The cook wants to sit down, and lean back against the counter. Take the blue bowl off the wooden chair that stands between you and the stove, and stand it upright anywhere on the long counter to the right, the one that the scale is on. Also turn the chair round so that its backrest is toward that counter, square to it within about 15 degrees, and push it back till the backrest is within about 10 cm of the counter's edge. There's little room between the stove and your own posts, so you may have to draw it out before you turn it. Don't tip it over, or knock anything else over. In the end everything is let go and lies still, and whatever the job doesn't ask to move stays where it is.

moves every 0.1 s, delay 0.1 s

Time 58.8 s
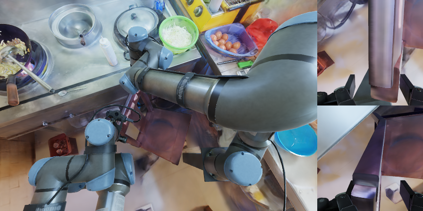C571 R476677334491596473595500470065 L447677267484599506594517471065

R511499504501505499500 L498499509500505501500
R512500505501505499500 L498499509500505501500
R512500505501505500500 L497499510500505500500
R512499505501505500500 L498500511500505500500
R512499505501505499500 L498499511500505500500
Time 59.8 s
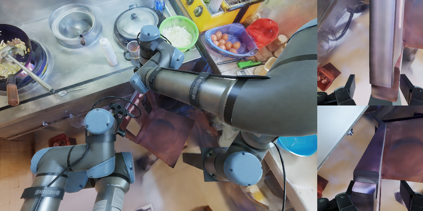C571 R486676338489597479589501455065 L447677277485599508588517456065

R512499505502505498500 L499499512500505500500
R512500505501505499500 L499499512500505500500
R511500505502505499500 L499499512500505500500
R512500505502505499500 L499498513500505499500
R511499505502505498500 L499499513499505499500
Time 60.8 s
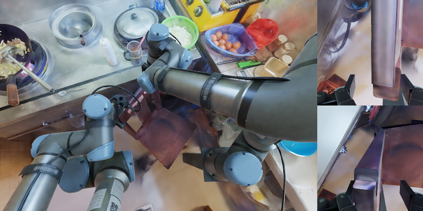C571 R495676343490599486581500442065 L447676288489599508581513442065

R511499504501505498500 L499499514499505499500
R510499504502505498500 L499498514499505498500
R510500504502505498500 L499499514499505499500
R511500504502505498500 L500498514499505499500
R511500503501505498500 L500499514499505499500
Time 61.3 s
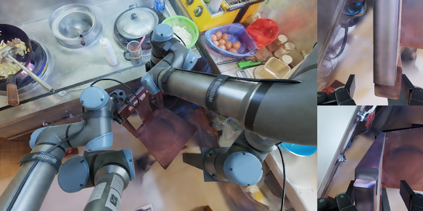C571 R499675344491599490577501436065 L447676294493600506576510436065

R511500503501505498500 L500498513499505498500
R510500503501505498500 L500499513499505498500
R507500502501504499500 L499498509499503499500
R506500501501503499500 L500499508499503500500
R506500501501503499500 L500499508500503500500
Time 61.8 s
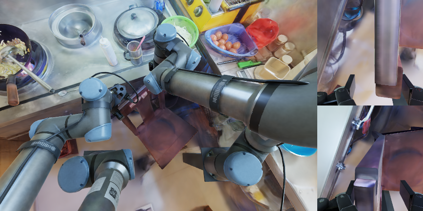C571 R503675346492599493572500430065 L447675299496600505572507431065

R507499502501503499500 L500499509500503500500
R506500502500503499500 L499499508500503499500
R506500501500503499500 L499499508
R505500501500503499500 L499499508499503499500
R505500501501502499500 L500499507
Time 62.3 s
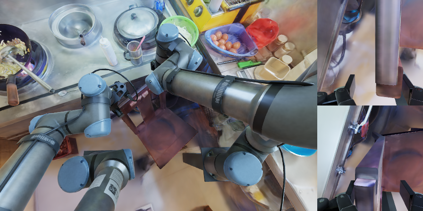C571 R505675347493600494568500427065 L447675302497600504569505428065

R504500501501502499500 L500499506499503500500
R504500501 L500499505
R504500500500502499500 L500499505499502500500
R504500500 L500499504
R504500500500502499500 L500499504500502499500
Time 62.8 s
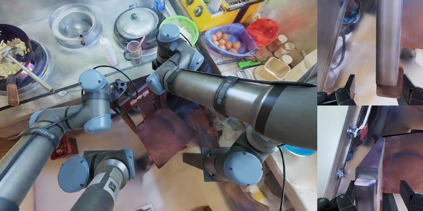C571 R507674347494600495566501425065 L448675304498600502567503426065

R503500500 L500499504
R503500500 L499499504
R502501500500501499500 L499499504500501500500
R503501500 L499499504
R503501500 L500499504
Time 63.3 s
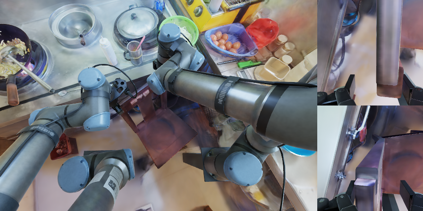C571 R508674347494600496565500424065 L448675305499600502565503424065

R503500500500501499500 L500499503500501500500
R503500499 L500499503
R503500499 L499499503500502500500
R502501499501501499500 L499500503
R502501500 L499500504499502500500
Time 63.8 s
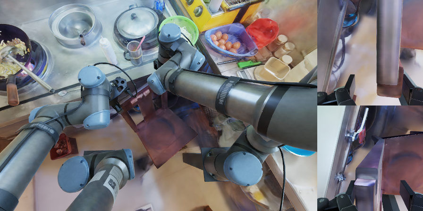C571 R509674348495600496564500423065 L448675307499600502564502423065

R502500500 L500500504
L500499503
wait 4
R498503501 L500502497
R495506502 L500505494
R494510500 L498509493
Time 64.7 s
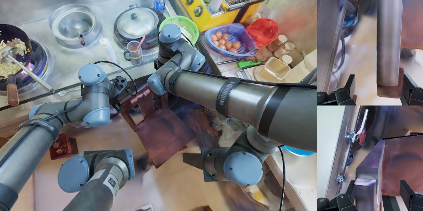C571 R509675348496600497563500422065 L448675307499600501563502422065

R493511498 L496512494501500501500
R497509495 L495509498
R501505495 L496505501
R504502497500502499500 L498501504499501499500
R504499500 L499500506499502499500
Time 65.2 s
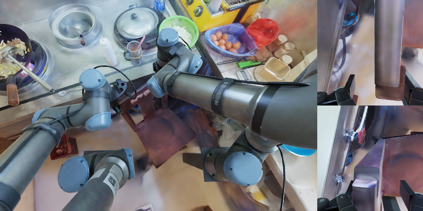C571 R508678347496600497563500422065 L447678306498600502563503422065

R506500501501504499500 L500499509499504499500
R508499501501504499500 L501499511499505499500
R509499500501506498500 L501499513499505499500
R509499501501505498500 L501499513499505499500
R509500500501505498500 L502499512499505499500
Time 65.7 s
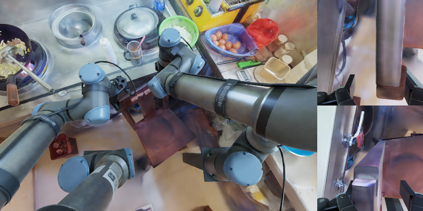C571 R511677347498600499557500418065 L447678311500600500558500418065

R508500500501505498500 L502499512499505500500
R508499500501505498500 L502499512500505500500
R508499500500505498500 L502499513500505500500
R509499499500505499500 L502499512501505500500
R509500500500505500500 L502498513500505500500
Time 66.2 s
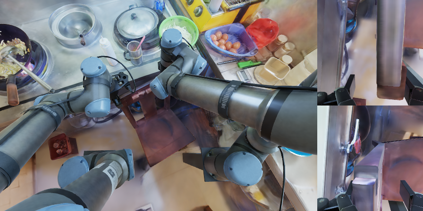C571 R514677347500600500551500414065 L448677316501600500552499414065

R508499499500505500500 L502499512500505500500
R508500500500505500500 L502499512500505500500
R508499499500505500500 L503499511500505500500
R509500499500505500500 L503499512500505500500
R509499498500505500500 L503499512500505500500
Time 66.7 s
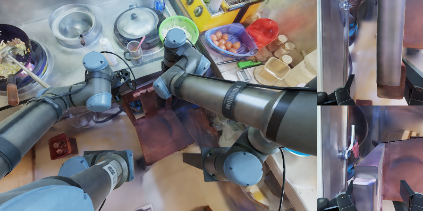C571 R518677347499600500545500410065 L449677321501600500545499411065

R508499498500505500500 L503499511501505500500
R508499498500505500500 L504499511501505500500
R508499498500505500500 L504498512500505500500
R508499498500506500500 L504499512500505500500
R508500497499505500500 L504499511500506500500
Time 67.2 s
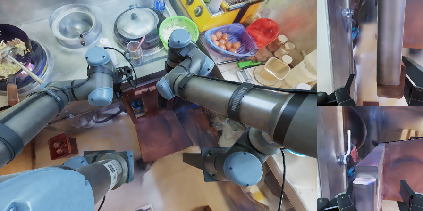C571 R522676346499600501537501407065 L451676327501600500537499407065

R508500497499505500500 L504499510500506500500
R509500497499505499500 L505499510500505500500
R509499496500505499500 L505499510500505500500
R509499496500505500500 L505499510501505500500
R509499496500505500500 L505499510500505500500
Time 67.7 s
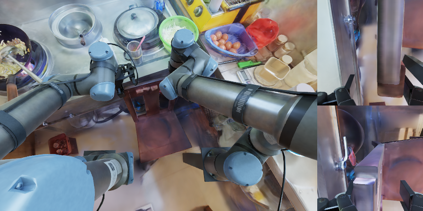C571 R525676345500600500530500405065 L453676330501600500530499405065

R508499496500505500500 L506499510500505500500
R509500496500505499500 L507499509500506501500
R509500495500505500500 L508499508501507501500
R510500495500505500500 L508499508501507500500
R511499494500505500500 L509499509500508500500
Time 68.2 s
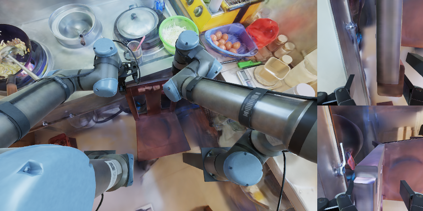C571 R529675344500600500522501403065 L456676334500600500521500402065

R511499494500505500500 L510499508500508500500
R510499494499505500500 L511499507500509500500
R507500496499503500500 L507499504500506500500
R507500496499503500500 L506499505500505500500
R507500495500503500500 L506500504500505500500
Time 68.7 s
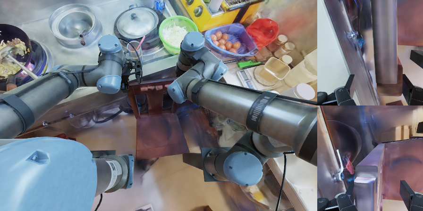C571 R533675342500600500516500401065 L460675337500600500510500401065

R507500495500504500500 L507500505500505500500
R506500496500503500500 L506500504500505500500
R506500496500503500500 L506499504500505500500
R506500496 L506500503500505500500
R505500496500502500500 L506500503500504500500
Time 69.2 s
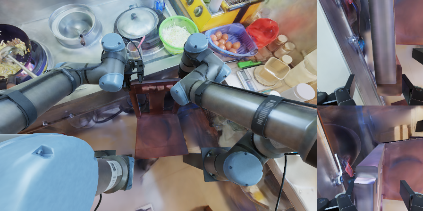C571 R536675340499600500511500401065 L462675339500600500503500400065

R504500497500502500500 L505500503500503500500
R504500497 L505500502500503500500
R504500497499502500500 L505500502500503500500
R504500497 L504500502500503500500
R504500497499502499500 L504500502
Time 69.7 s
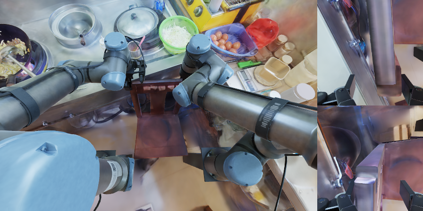C571 R537674339499600500508500400065 L464675340500600500498500400065

R503500497 L503500502500502500500
R503500498 L503500501
R502500498500501500500 L503500501500502500500
R502500498 L503500501
R502500498 L503500501500503500500
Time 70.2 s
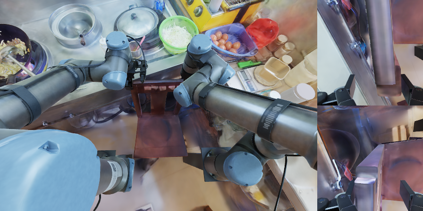C571 R539674338500600500506500400065 L466674341500600500495500400065

R502500498500501500500 L503500501
R502500498 L503500501
R503501498 L503500501500501500500
R503501498500501500500 L503500501500502500500
R503501498 L503500501
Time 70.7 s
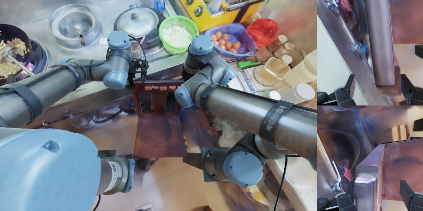C571 R540674337500600500505500400065 L467674341500600500492500400065

R503500498 L503500501500502500500
R502500498500501500500 L503500501
R502500498 L502501501
hold
hold
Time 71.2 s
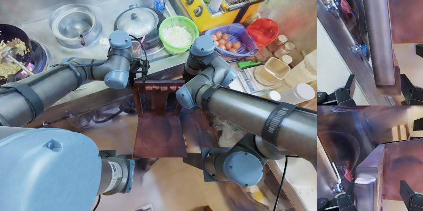C571 R541674337500600501503501400065 L468674342500600500490500400065

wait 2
R499501503 L500501496
R498502507 L500501492
R496506507 L497505492
R493508504 L494508495
R492509500 L493510499
R493509498 L493510500
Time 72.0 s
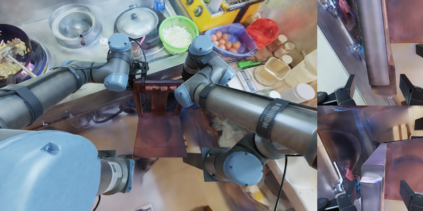C571 R539676339500600501503501400065 L467676340500600501490501400065

R497506495 L496506503
R499504493 L498504505
R502501493499501500500 L503501505499503500500
R504500495500502500500 L505501503499504500500
R508499494500504500500 L510500503500507499500
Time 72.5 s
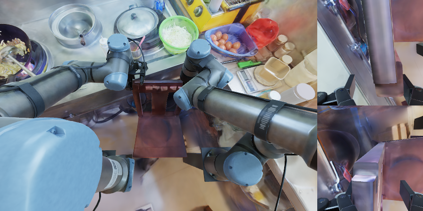C571 R538678336500600500502500400065 L466678342500600500489500401065

R510499492500505500500 L512500504500507499500
R511499492500505500500 L514499505500509500500
R511500492499505500500 L514499505500509500500
R511500492500505500500 L514499505500509500500
R511500492499505500500 L514499505500508500500
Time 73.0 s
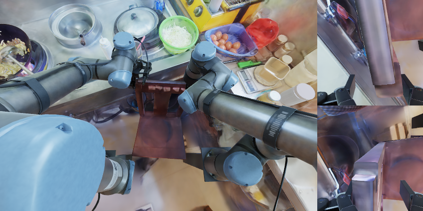C571 R543677334499600501495500400065 L471677344500600500477500403065

R511500491500505500500 L514499505500508500500
R510499492499505500500 L514499504500508500500
R511499492500505500500 L514500504500509500500
R510499492500505500500 L515500504500509500500
R510499492500505500500 L515500504500509500500
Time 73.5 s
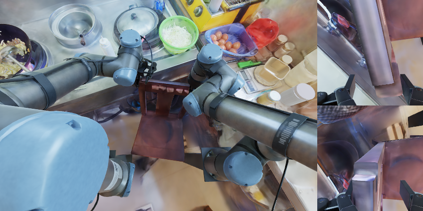C571 R548677330499600500487500401065 L477677346500600500465500407065

R510499492500505500500 L514499504500508500500
R511499492499505500500 L515499504500508500500
R511500491500505500500 L515499503500508500500
R510500492500505499500 L515500503500508500500
R510500492500505499500 L515500503500508499500
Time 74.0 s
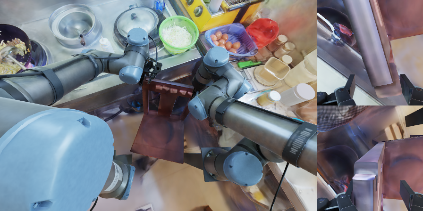C571 R552676327499600500480500402065 L484676347500600500453500412065

R510499492499505500500 L515500503500507499500
R510499491499505500500 L515499503500506500500
R510500491500505500500 L515499503500505500500
R509500491500505500500 L515499504500505500500
R509500491500505500500 L515500503500505500500
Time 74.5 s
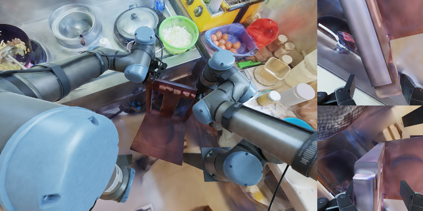C571 R557676323500600501472500404065 L490676349500600500445500417065

R509499491499505500500 L515500503500506500500
R509499491500505500500 L515500503500506500500
R509499491500505500500 L515499503499505500500
R509500491500505500500 L515499503500505500500
R509500491499505500500 L515499502500505500500
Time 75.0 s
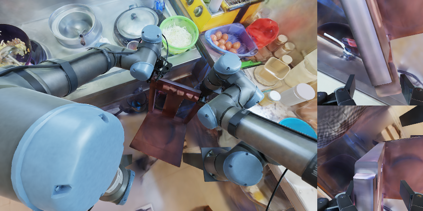C571 R561675319500600501464501407065 L497675351500600500438500422065

R509500491499505500500 L515500502500506499500
R508499490499505500500 L515500502500505500500
R508499491500505500500 L515500502500505500500
R508499491500505500500 L515500502500505500500
R505500494500503500500 L510500501500503500500
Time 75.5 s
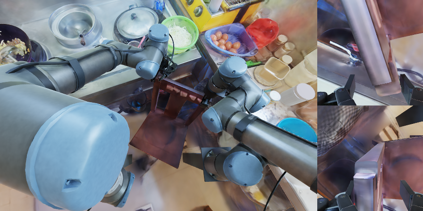C571 R565675316500600500457500410065 L503675352500600500432500427065

R504500494500503500500 L509500500499503500500
R504500494500503500500 L509500500500503500500
R505500493500503500500 L510500501500504500500
R505500494499503500500 L510500501500503499500
R504500495 L509500501500503500500
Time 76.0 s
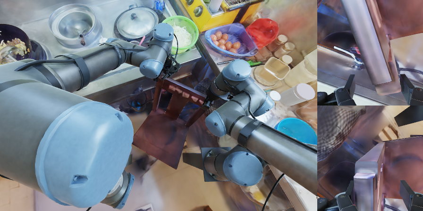C571 R567675313500600501453501412065 L507675352500600500428500430065

R504500495499503500500 L509500500
R503500495 L508500499500503500500
R503500495500503500500 L507500500
R503500495 L507500500499503499500
R503500496 L506501500
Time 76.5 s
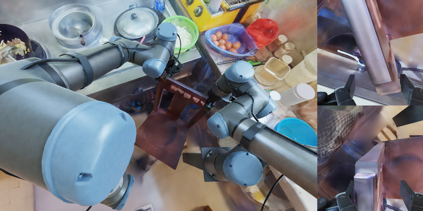C571 R569674311500600501449500414065 L510674352500600500426500433065

R502500496500501500500 L506501500
R502501497 L505501499500501500500
R502501497500502500500 L505500499
R501501498 L504500499500502500500
R501500497 L504500500
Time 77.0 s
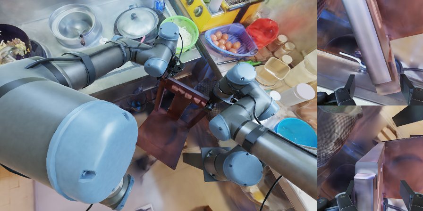C571 R570674310499600501447500415065 L512674352501600500425500434065

R501500498499501500500 L504501500
R501500497 L504501500
R501500498 L504501499500501500500
R501500498500501500500 L504501499
R501500498 L504501499
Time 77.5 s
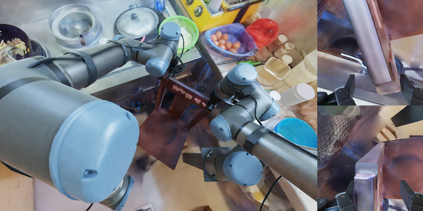C571 R570674309499600500447500415065 L513674353501600500424500435065

R501500498 L504501500500502500500
R501500498500501499500 L503501499
R501500498 L503501499
R501500498 L503501499
R501501498 L503501499
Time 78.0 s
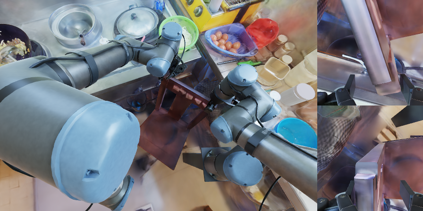C571 R571674309500600501445501416065 L514674353500600500422500437065

R501501498 L503501499
L502501499
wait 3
R501503501 L499503497
R502506504 L498506495
R502510503 L498510495
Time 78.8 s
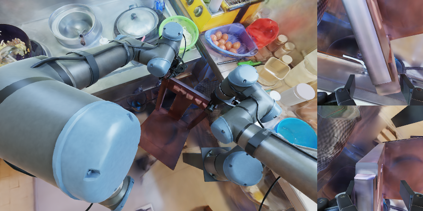C571 R571675308500600501445501416065 L515675352500600500422500437065

R501511501 L499512498
R499508498 L501509501
R497503497 L502506502
R499500496500502500500 L505501502499502500500
R502500495 L507500502499503500500
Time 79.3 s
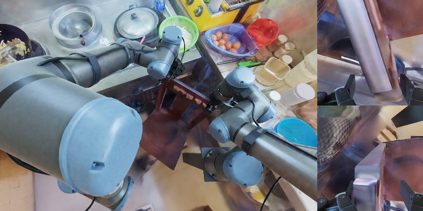C571 R571678308500600501445501416065 L515678352500600500422500437065

R504500493500504500500 L511500501500505500500
R505500492499505500500 L513500500500505500500
R505499491499506500500 L515500501500505500500
R505499492500505500500 L515500501500505500500
R505499491500505500500 L515500500500505499500
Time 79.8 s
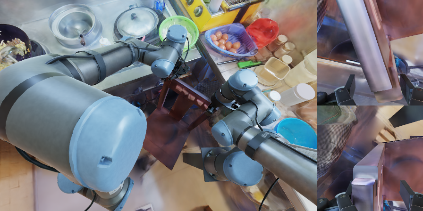C571 R573677305500600500439500420065 L520677353500600500418500442065

R505499492500505500500 L514500500500505499500
R504499492499505499500 L514499500500505500500
R504499491499505499500 L514499500500505500500
R504499491499505499500 L515500500500505500500
R504499492499505499500 L515500500500505500500
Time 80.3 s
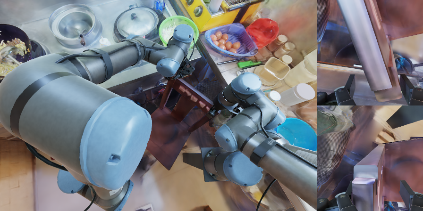C571 R575677301501600499433500426065 L526677353500600500414500449065

R504499492499505499500 L515500500500504500500
R504499492499505499500 L514500500
R504499492499505499500 L514500500
R504499492499505499500 L515500500
R503499492499504499500 L514500499499501500500
